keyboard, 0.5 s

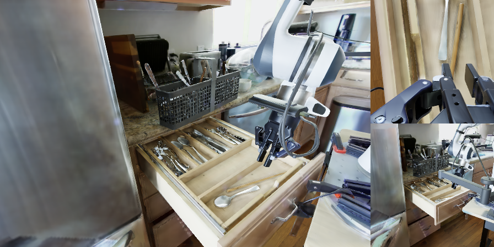R 220 349 442, -37 90 -23, -47 3 88, 21. Camera 319, -2 44 90, 100 4 0

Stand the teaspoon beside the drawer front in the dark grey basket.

> a1 f13 s11 k2 e2 l2
